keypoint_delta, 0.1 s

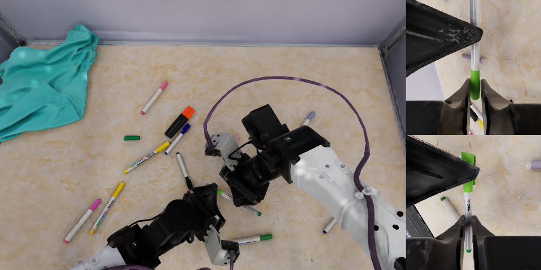R 75 666 99, -53 83 -17, 43 43 79, 9. L 21 671 116, 72 53 44, -27 80 -53, 11. Camera 747, 0 93 36, 100 1 0

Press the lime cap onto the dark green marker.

R494498505501501505493493491 L496495498488520498499485520
